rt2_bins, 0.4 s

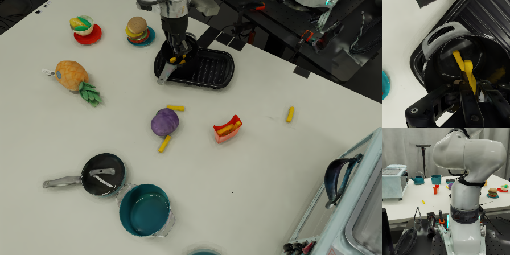R 553 -102 70, 0 1 -100, 20 98 1, 10. Camera 890 335 665, -30 -34 -89, -74 68 -1

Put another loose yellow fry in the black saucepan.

0 126 128 118 128 128 128 254
